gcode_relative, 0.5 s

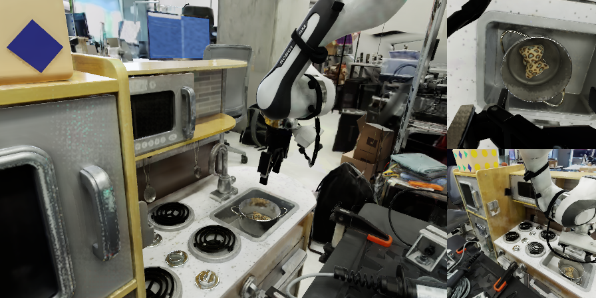R 610 -252 111, 7 0 -100, -17 98 -1, 84. Camera 227 396 482, 62 -70 -36, -74 -67 4

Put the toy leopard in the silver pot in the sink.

G91 G1 X0.0 Y0.1 Z-0.5 A0.0 B0.0 C0.0 S84.4
